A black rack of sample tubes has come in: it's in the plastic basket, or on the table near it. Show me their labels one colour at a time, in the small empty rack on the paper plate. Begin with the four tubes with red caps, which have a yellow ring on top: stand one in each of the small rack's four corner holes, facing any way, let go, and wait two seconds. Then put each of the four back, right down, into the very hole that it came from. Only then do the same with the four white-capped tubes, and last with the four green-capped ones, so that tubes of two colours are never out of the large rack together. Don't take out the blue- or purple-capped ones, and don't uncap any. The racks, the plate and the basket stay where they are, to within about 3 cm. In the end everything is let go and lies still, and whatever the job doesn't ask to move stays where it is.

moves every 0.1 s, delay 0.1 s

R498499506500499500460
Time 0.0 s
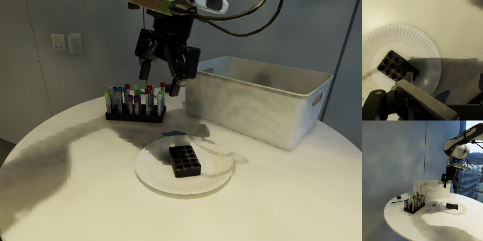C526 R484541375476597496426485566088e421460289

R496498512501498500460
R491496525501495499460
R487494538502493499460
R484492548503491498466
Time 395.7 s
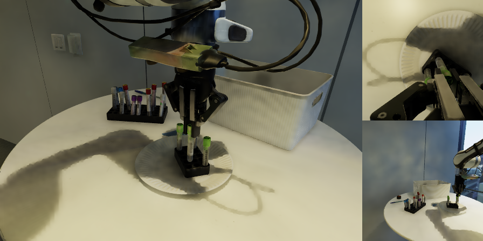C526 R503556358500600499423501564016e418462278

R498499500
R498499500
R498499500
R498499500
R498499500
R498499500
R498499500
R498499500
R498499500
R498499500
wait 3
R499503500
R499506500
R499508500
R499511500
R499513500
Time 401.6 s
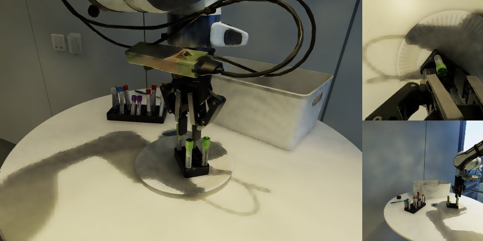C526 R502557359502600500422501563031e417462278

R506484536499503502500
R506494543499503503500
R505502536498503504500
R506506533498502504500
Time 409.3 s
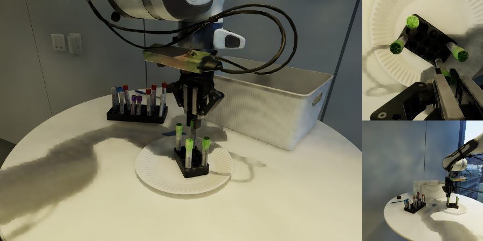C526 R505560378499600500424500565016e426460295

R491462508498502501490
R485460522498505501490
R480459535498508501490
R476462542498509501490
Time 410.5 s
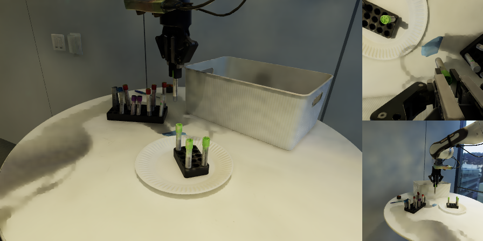C526 R493540407501600502435500576016e428460305

R483490546498511502490
R482493546497511502490
R482496545497511502490
R482507542497510502490
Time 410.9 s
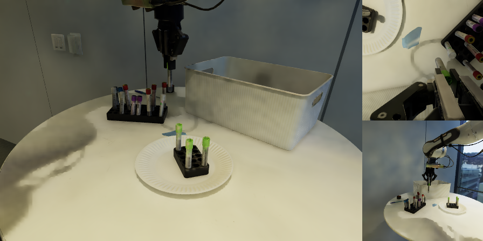C526 R489538421502600502441499581016e430462314

R483517538497509502490
R487518528497507502490
R492522520498506502490
R496523513499505502490
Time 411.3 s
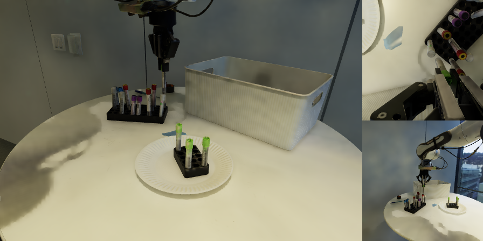C526 R484544431501600500446501584016e431464323

R497522509499504501490
R497520506500504501490
R496517504500503501490
R495512502500503501490
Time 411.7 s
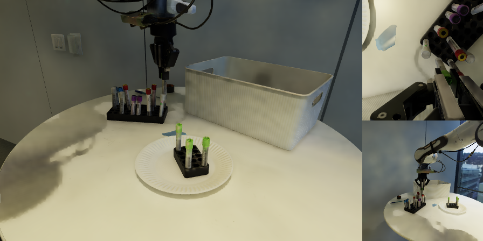C526 R485550433501600500447501585016e432466326

R495509500500503501490
R494508500500503501490
R494508500500503501490
R494509500500503502490
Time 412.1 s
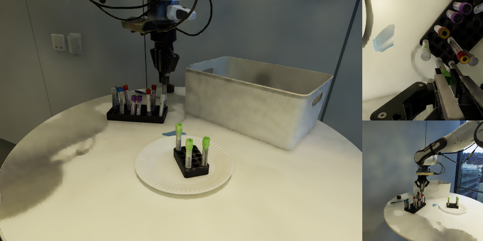C526 R485554433501600500447501585016e433466327

R495510500500503502490
R495509501500503501490
R496506500500503501490
R496503500500503501490
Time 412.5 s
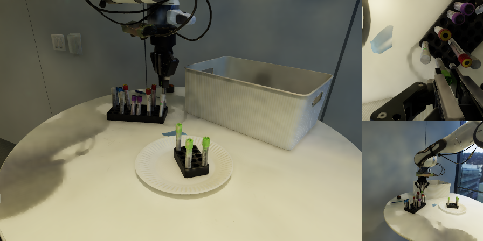C526 R485556433501600500447501585016e433466327

R496500500500503501490
R496499500500503501490
R496499500500503501490
R496499500
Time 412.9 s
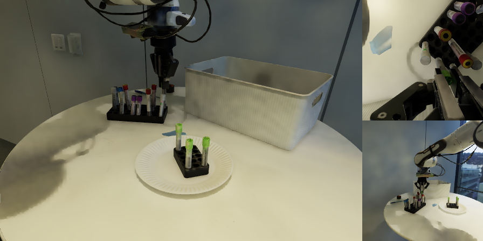C526 R484557433501600500448501585016e433466327

R496499500
R497499499
R499499499
R500499498
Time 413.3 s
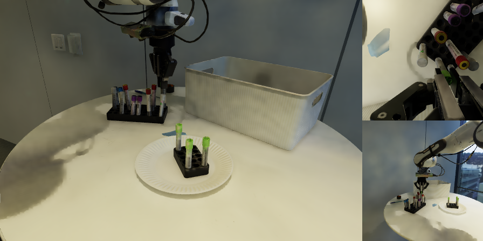C526 R483557434500600500449500586016e433466327

R500499498
R500499498
hold
hold
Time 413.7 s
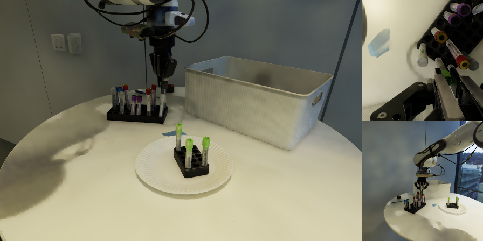C526 R484557434500600500449500586016e433466327

hold
hold
hold
hold
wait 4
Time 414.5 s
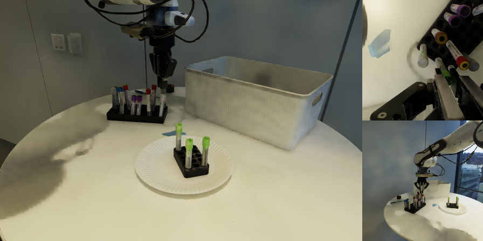C526 R483557433500600500449500586016e433466327

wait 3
R500504500
R500507500
R500508500
R500510501
R501511502
R501511504
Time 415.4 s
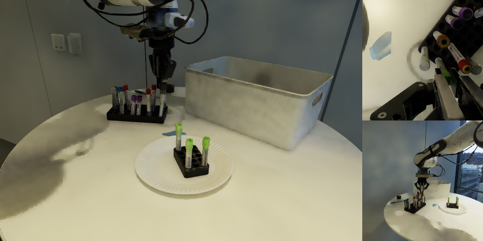C526 R483558432500600499449501586016e433466327

R502509505
R503507506
R503505507
R503505507
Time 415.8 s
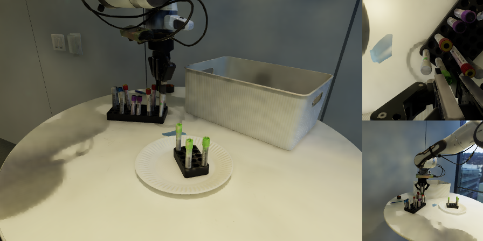C526 R483559432499600498449501586016e433466327

R503504506
R502504505
R501504503
R501503502
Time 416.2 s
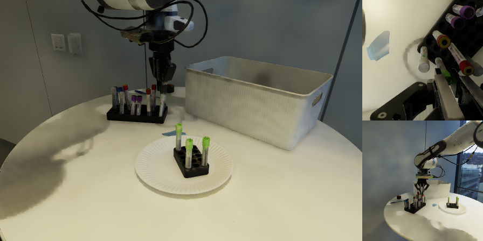C526 R483560433500600500449500586016e433466327

R500504501
R500505501
R500505500
R500506500
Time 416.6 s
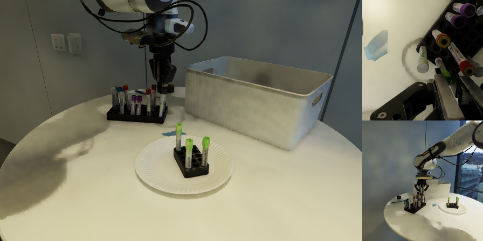C526 R483562434500600500449500586016e433467328

R500507499
R500506499
R500506499
R500504499
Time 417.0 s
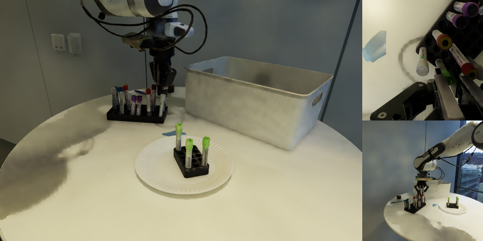C526 R483564434500600500449501586016e433467329

R500502499
hold
hold
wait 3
R500501499500500500515
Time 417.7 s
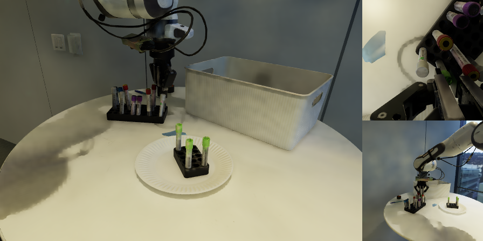C526 R483565434500600500449500586016e433467329

R500501499500500500515
R500501499500500500515
R500500499500500500507
R500498500
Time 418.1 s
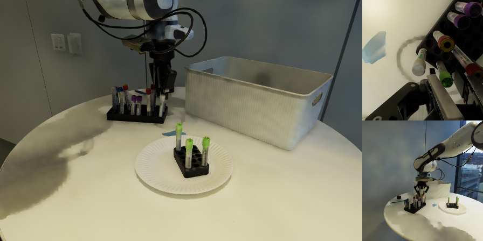C526 R483565433500600499449501586031e433467329

R500497501
R500497501
R500497501
R500497501
R500497501
R500497501
R499491499499500501500
R498486497
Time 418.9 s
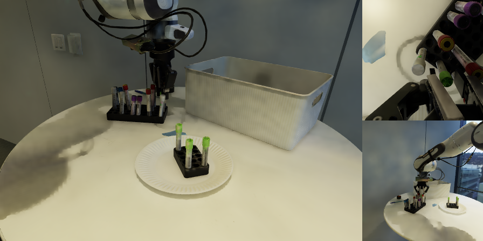C526 R483565434500600500449500586031e433467329

R498479496
R498475495
R500471488
R503469481497500501500
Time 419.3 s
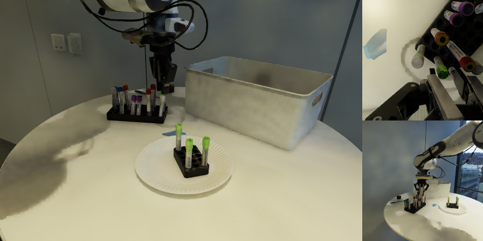C526 R483559434500600501449500586031e433466327

R508474468497500501500
R513479458
R515485454
R515492448
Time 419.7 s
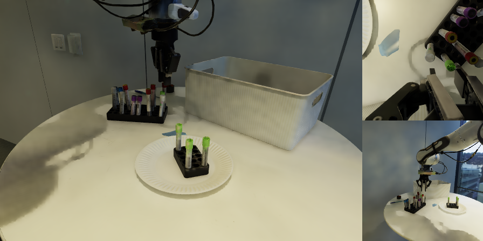C526 R487551427499600500449499586031e432464321

R515496445
R514499443
R515501441
R515502441
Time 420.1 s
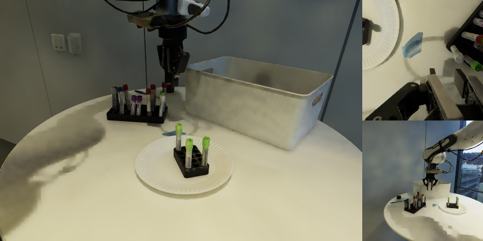C526 R492549414498600500449499586031e430462313

R515503442
R516504443499499498500
R516505444
R516506446
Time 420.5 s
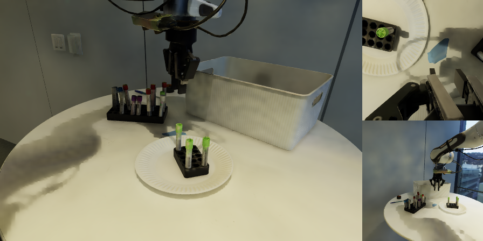C526 R496549401498600499449499586031e429461306

R517506446
R517506447
R517505447
R517505448
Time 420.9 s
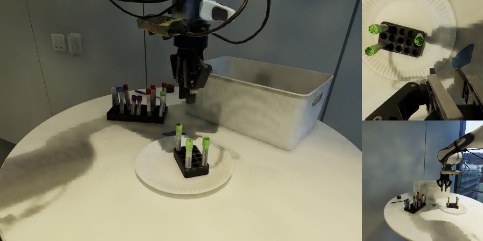C526 R502550387498600499449499586031e426460298

R517506448
R517506450
R512505462
R510506467
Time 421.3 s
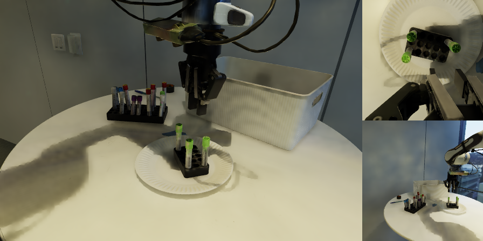C526 R507551372498600500449499586031e424460291

R509506472
R509507474
R509507475
R509506478
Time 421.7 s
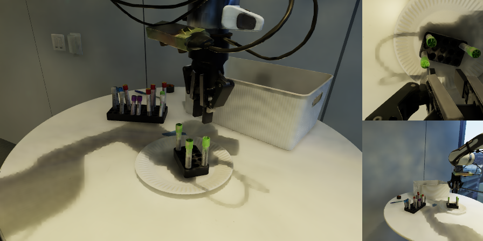C526 R509552365498600500449499586031e422460288

R507508483
R505509487
R504511490
R504512491
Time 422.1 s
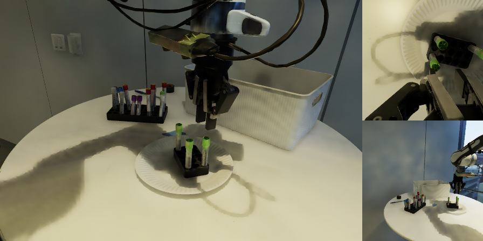C526 R510554363498600500449499586031e422461287

R504513491
R504510491
R505508492
R505505493
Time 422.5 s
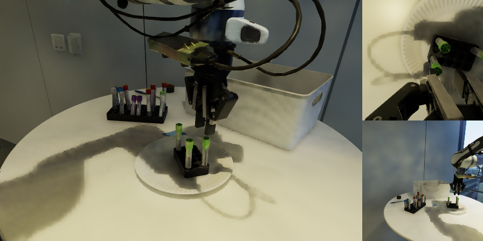C526 R509556362498600500449499586031e422461286

R505503493
R505503493
R505503493
R504503494
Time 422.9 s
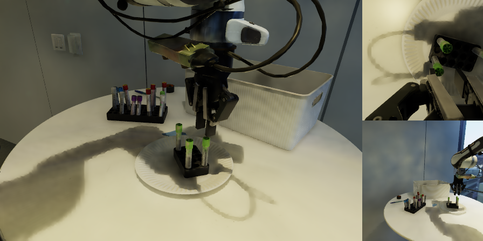C526 R510557361499600500449500586031e422461286

R502502497
hold
hold
R499499501
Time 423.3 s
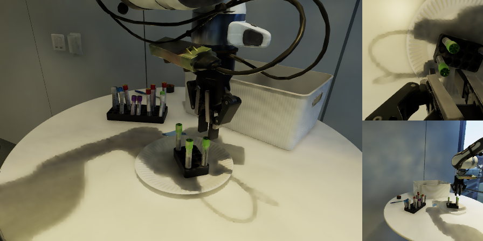C526 R511557360500600499448501586031e422461286

R499499501
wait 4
R499504501
R499508501
R499513501
R500517501
R501518501
R502518501
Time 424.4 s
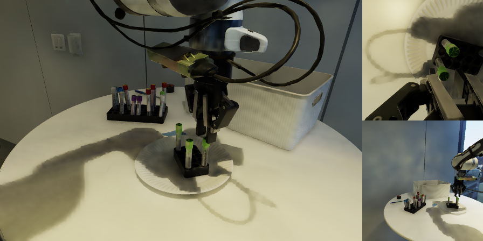C526 R510561360500600500448500586031e422461286

R503513501
R504509501
R504505502
R505504502
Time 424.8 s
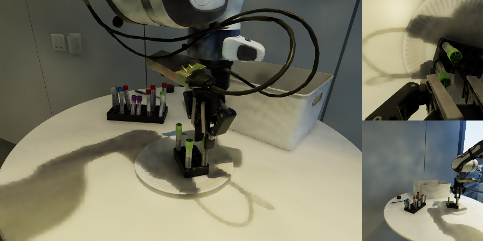C526 R510563360500600500448500586031e422461286

R504503502
R504502501
R503500501500500500470
R503498501500500500470
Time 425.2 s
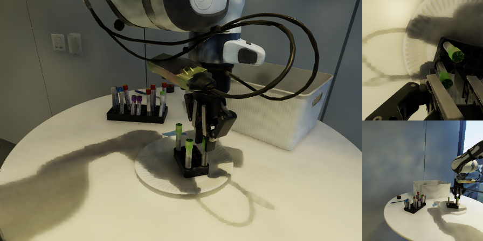C526 R510565360500600499448500586029e423460287

R502497501500500500473
R501498501500500500483
R500499500500500500485
R499499500500500500485
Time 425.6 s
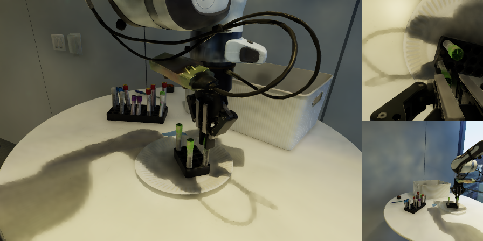C526 R511564361500600500449501586016e423460288

R499500499500500500485
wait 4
R494494497499500501490
R490488496
R490483495
R491480496
R493476497
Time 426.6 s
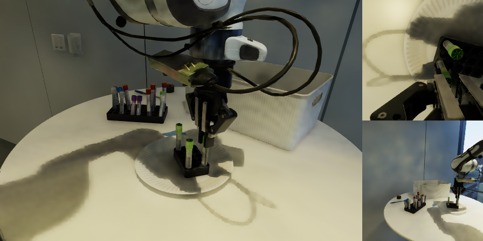C526 R510562360500600499448500586016e423461287

R493474497
R493468500499500501490
R491462502499499501490
R485455514499495501490
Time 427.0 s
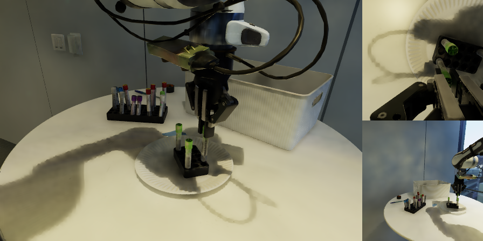C526 R510556360499600499448500586016e421461285

R479450525499492500490
R473455533499489500490
R471463537500488501490
R471471536500487502490
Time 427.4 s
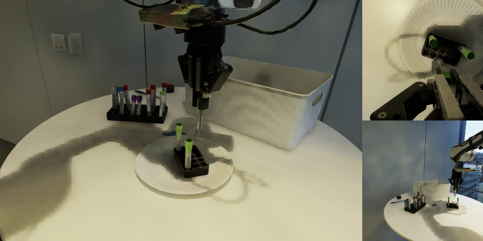C526 R506543367501600498442502581016e420461284

R471478537500486503490
R472482538500484503490
R473485539500483503490
R474488542500481503490
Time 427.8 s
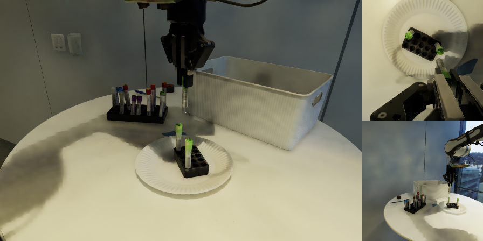C526 R498536377502600499432502573016e421461286

R474490544499480503490
R476492541499481503490
R476494542499481503490
R477495543500480503490
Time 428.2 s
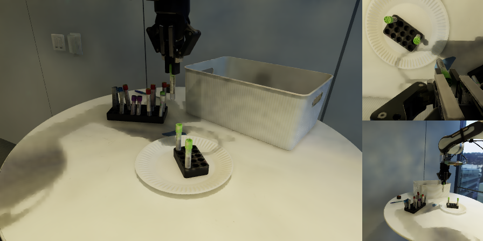C526 R491533391502600499419502559016e423460291

R479496540500481503490
R478497541500481503490
R477498543500480502490
R477498540500481502490
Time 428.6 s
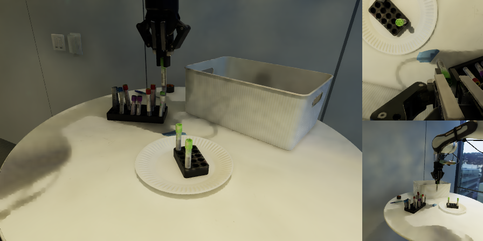C526 R485532402502600500410502543016e425460298

R476499542499481502490
R475500544499481503490
R475501543499481503490
R474505544499482503490
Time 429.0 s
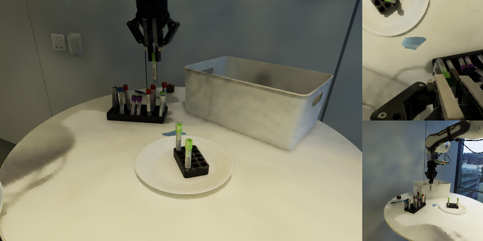C526 R478531414503600500404503527016e426460305

R473509543499482503490
R473511543499483503490
R475519540499485503490
R478527538500486503490
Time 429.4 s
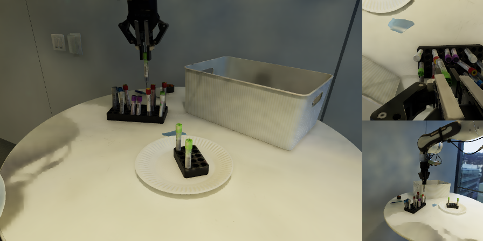C526 R471534425503600499401503512016e427461313

R481531535501488503490
R487535527501491503490
R491534519501494502490
R494531513501496502490
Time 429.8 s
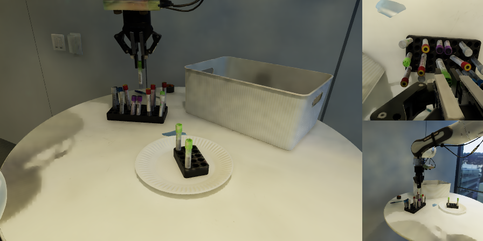C526 R467544433502600498400502504015e428463320

R494528508502496503490
R494524505502497503490
R494517503502497503490
R494514501502497503490
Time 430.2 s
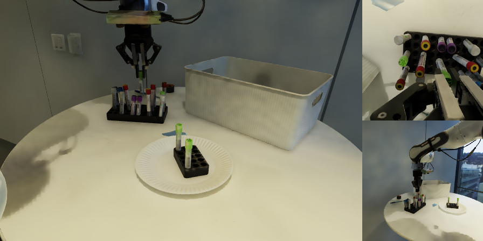C526 R467550435502600498400503503015e428464323

R494513501502498503490
R494513501502498503490
R494514501502498503490
R495515502502498502490
